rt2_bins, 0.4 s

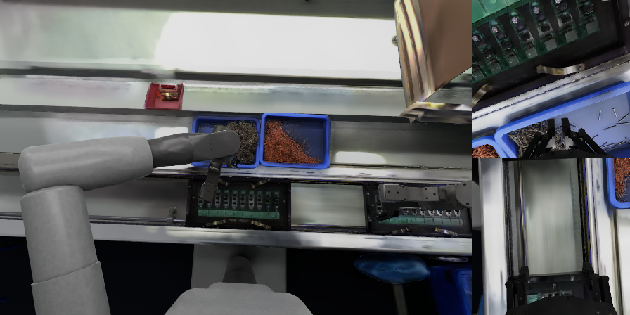R 298 -381 110, 0 48 -88, 100 1 0, 71. L 406 60 60, 4 -1 -100, 30 95 0, 9. Camera 217 8 917, 24 2 -97, 5 -100 -1

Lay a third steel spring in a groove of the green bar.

0 128 128 128 128 128 128 0 151 150 124 128 133 119 219
